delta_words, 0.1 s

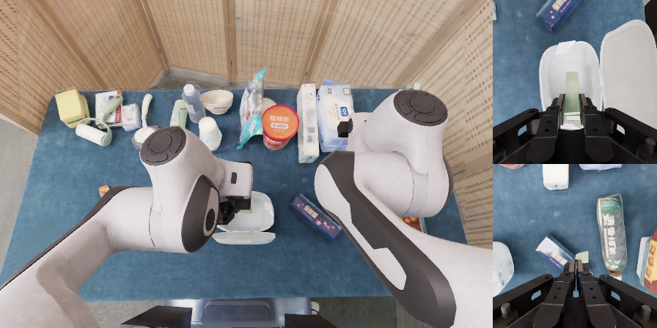R 244 634 189, 2 100 -2, 100 -2 -3, 1. L -25 650 133, 27 96 -6, -7 -4 -100, 17. Camera 839, 1 94 34, 100 -1 0

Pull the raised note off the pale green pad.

R right 4 up 3 near 2 tipaway 1 ccw 1 tipleft 2 close 1 L right 9 up 2 away 2 tipaway 2 ccw 1 tipleft 3 close 17
